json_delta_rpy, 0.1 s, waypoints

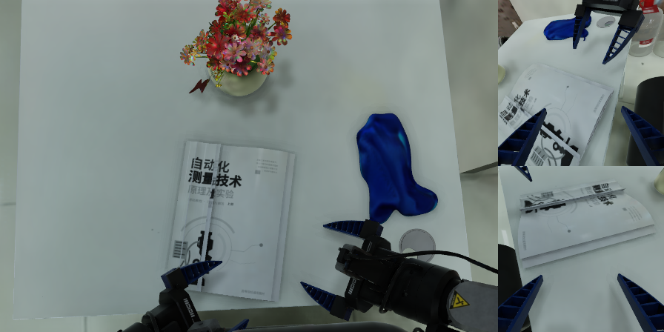R 196 -118 38, 34 70 -63, 89 -45 -2, 101. L 144 44 78, 43 -72 -54, -90 -35 -25, 102. Camera 171 6 1043, 19 -1 -98, -6 -100 0

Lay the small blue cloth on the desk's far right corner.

{"right": {"position": {"x": 21.4, "y": -34.7, "z": 38.5}, "rotation": {"roll": -3.2, "pitch": 3.4, "yaw": -15.1}, "grip": 1.00}, "left": {"position": {"x": -0.1, "y": -0.3, "z": 0.2}, "rotation": {"roll": 0.2, "pitch": 0.1, "yaw": 0.0}}}
